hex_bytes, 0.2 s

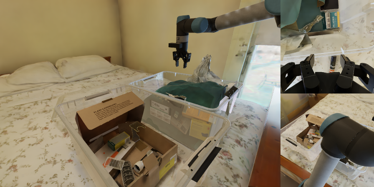R 282 219 948, 8 100 5, -58 0 81, 56. Camera 453, -1 41 91, 100 2 0

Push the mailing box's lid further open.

AF68257D27E381759257D
